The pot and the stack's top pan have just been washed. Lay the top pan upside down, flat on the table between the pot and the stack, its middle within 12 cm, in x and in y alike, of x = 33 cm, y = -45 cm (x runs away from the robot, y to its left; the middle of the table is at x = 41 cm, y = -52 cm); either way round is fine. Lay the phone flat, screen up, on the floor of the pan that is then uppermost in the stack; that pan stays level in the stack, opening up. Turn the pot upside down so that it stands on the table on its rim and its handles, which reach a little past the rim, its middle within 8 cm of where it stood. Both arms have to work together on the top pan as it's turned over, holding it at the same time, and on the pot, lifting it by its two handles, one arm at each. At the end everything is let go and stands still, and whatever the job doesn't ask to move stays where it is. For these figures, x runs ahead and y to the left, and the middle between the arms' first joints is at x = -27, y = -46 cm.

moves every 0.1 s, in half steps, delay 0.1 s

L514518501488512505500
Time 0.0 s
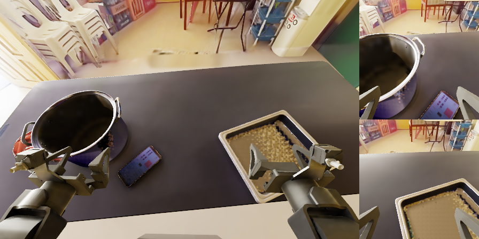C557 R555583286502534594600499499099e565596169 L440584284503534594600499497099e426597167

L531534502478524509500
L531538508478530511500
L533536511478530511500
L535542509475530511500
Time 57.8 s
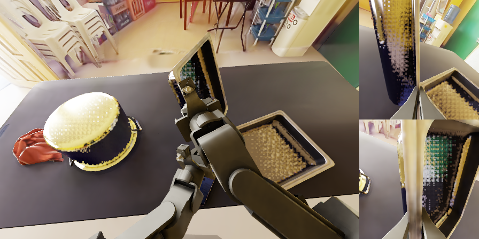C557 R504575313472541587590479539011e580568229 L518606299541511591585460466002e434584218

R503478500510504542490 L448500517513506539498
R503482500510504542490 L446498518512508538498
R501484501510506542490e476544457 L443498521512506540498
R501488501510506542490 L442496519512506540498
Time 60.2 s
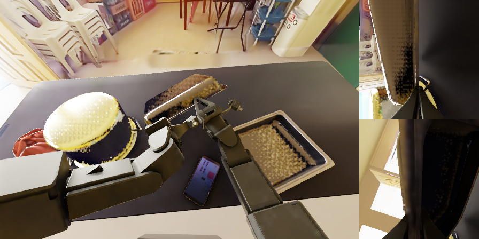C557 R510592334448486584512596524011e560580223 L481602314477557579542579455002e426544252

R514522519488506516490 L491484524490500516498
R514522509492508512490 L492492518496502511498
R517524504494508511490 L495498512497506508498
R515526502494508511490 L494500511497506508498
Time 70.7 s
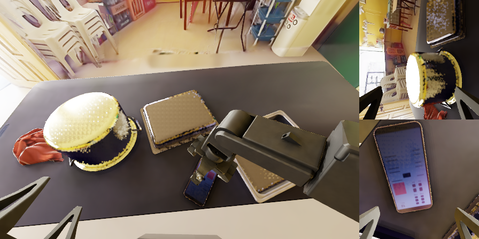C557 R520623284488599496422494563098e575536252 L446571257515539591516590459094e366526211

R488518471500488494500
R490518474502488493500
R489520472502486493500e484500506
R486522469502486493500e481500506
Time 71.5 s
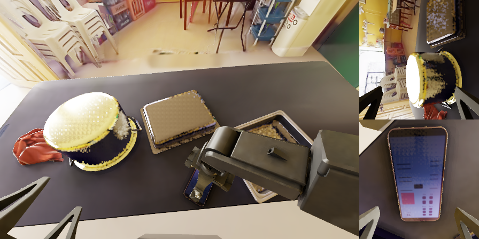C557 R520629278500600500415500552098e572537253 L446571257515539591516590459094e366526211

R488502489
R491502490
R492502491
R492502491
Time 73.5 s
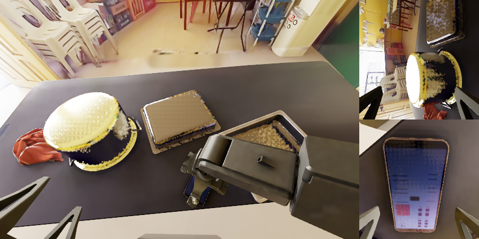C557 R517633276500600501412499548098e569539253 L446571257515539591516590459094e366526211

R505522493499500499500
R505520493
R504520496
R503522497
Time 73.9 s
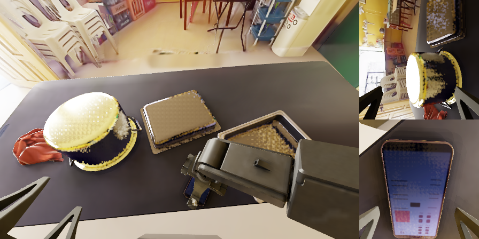C557 R517636276500600501412500547098e568541252 L446571257515539591516590459094e366526211

R506524498
R507524496
R507522496
R506522498
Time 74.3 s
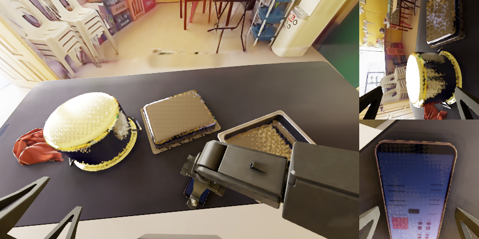C557 R517639276500600501412500547098e567542252 L446571257515539591516590459094e366526211

R506522498
R506522498
R507524496
R507522496
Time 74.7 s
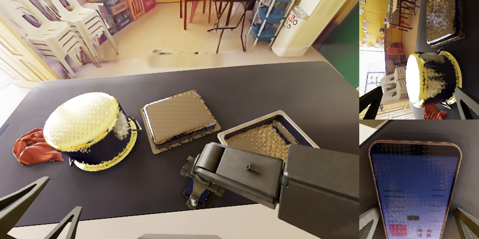C557 R517641276500600501412500547099e565543252 L446571257515539591516590459094e366526211

R500500500500500500500
hold
R500500500
hold
R501500501500500500461
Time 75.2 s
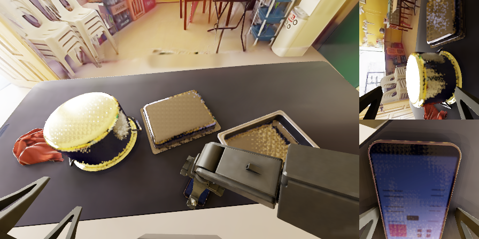C557 R517641276500600500412500547099e565543252 L446571257515539591516590459094e366526211

R503500500500500500461
R503502500500502500474
R501502499500502500482
R501500501500502500482
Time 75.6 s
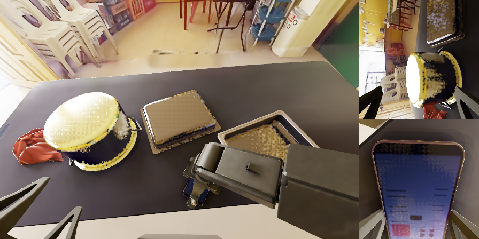C557 R517641276500600500411500547079e565543252 L446571257515539591516590459094e366526211

R501500501500500500482
R501480501
R501460501
R497424500
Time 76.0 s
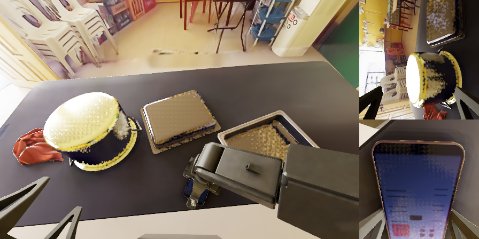C557 R517640275501600500411501546079e566542252 L446571257515539591516590459094e366526211

R500388516
R500370527507502505490
R496370522505500506490
R492420512502500506490
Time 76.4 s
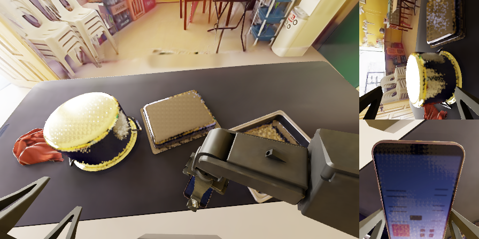C557 R517623274502600499412502547079e571536253 L446571257515539591516590459094e366526211

R496464511504500504490
R502490506e505486503
R504494502e504486502
R509492508
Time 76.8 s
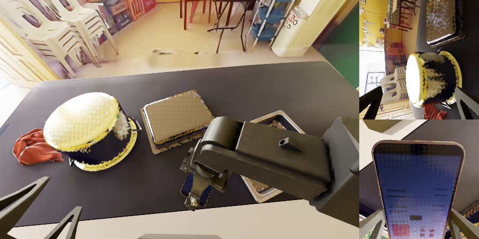C557 R515616275499600499411500546079e574532254 L446571257515539591516590459094e366526211

R509490510
R507492507
R505494506
hold
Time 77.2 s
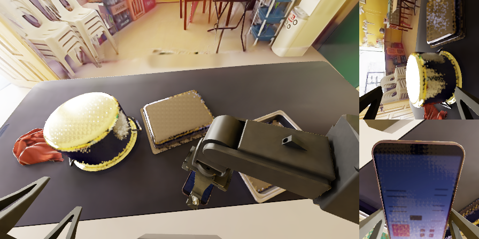C557 R517615276500600500412500547079e574531254 L446571257515539591516590459094e366526211

hold
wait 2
R528500510
R555498520
R582498532
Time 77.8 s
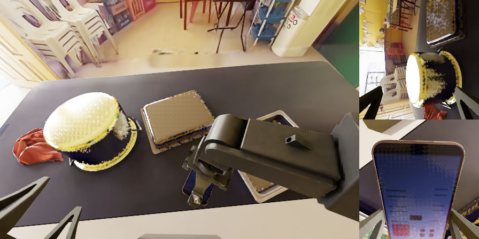C557 R518615276498600499411499546079e575529254 L446571257515539591516590459094e366526211

R583498531
R574502526
R571502526
R576500529
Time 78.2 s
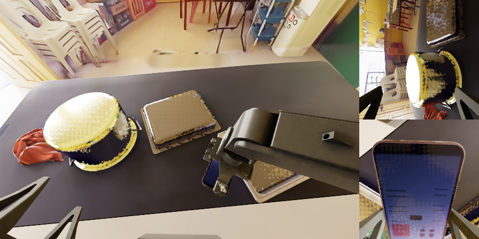C557 R533614282498600500411499546079e583522253 L446571257515539591516590459094e366526211

R579500532
R583500533502504496490
R583500533502504496490
R583500533502504496490
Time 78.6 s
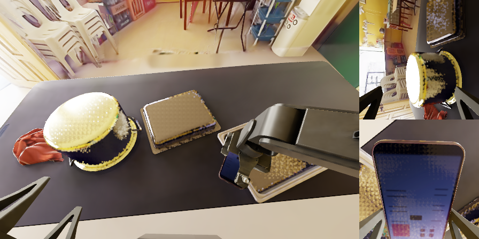C557 R546614287498600499411499545079e587517251 L446571257515539591516590459094e366526211

R583500533502504496490
R583500533502506496490
R586500534502506496490
R584500535
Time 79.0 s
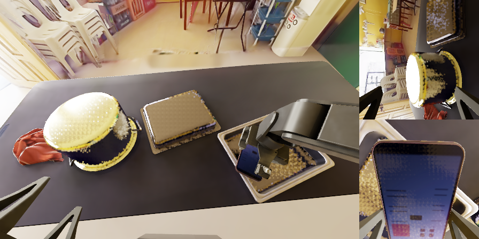C557 R559614292498600499411499545079e591513249 L446571257515539591516590459094e366526211

R587504535502504496490
R587508535502504496490
R586510534502506496490e516520488
R574534526503506495490e508540491
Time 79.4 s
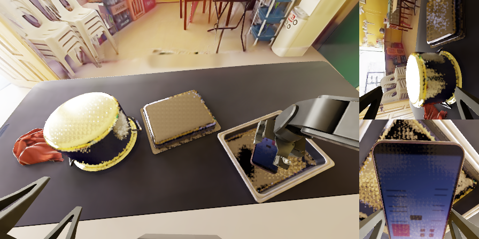C557 R573614298499600499410499544079e593513248 L446571257515539591516590459094e366526211

R551564516503508500490
R537578499496504498490
R521578503
R502578506
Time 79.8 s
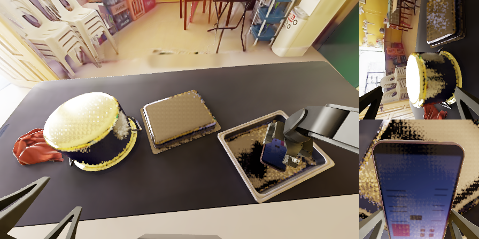C557 R583624300499600500412499547079e593521247 L446571257515539591516590459094e366526211

R496564504
R499556496
R500544500
R500532503
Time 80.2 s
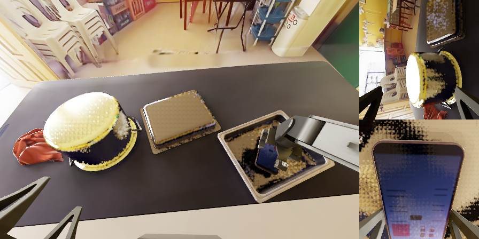C557 R584634300500600500412500547079e587529249 L446571257515539591516590459094e366526211

R496522504
R493516501e493522498
R493518498e495520497
R488518495498502504516
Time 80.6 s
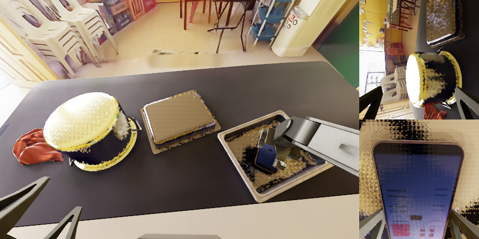C557 R584636302501600501411500546079e586532249 L446571257515539591516590459094e366526211

R493514495499502501516
R492510499500500500514
R490510498
R490510498
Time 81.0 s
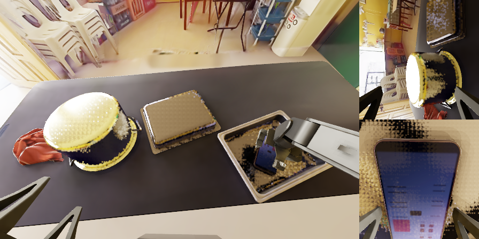C557 R585637301500600501412500547092e586533248 L446571257515539591516590459094e366526211

R489510496
R490510495
R495462491
R498412491
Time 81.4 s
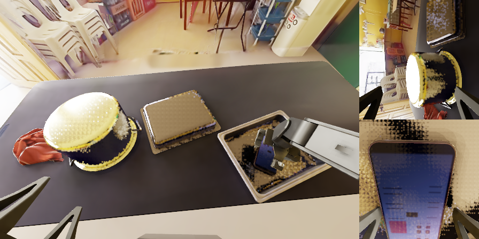C557 R583637301501600500412501547092e586531248 L446571257515539591516590459094e366526211

R498370494
R507356499
R501372477
R494384466
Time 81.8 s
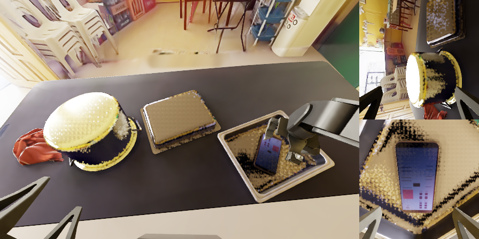C557 R584615300501600501412500548092e597516245 L446571257515539591516590459094e366526211

R494430476
R501472489
R505502488
R505506488
